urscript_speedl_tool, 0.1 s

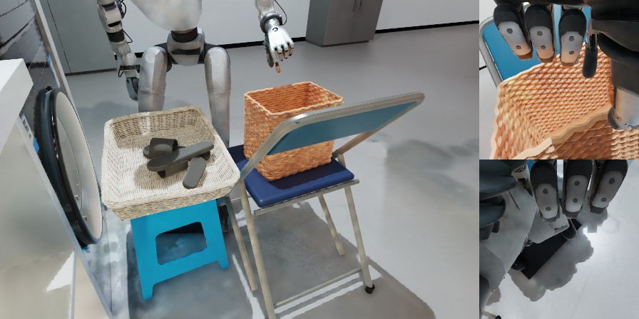R -355 448 1113, 77 51 38, 36 -85 39, 90, tips -35 -58 129, -40 -171 116, -7 -90 78, 6 -95 73, 20 -99 74. L 116 272 942, -5 100 -2, 35 0 -94, 43, tips -6 71 139, -7 129 142, 3 91 84, 15 95 78, 26 99 74. Camera 615, 0 56 83, 100 0 0

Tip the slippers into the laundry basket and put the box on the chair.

halt
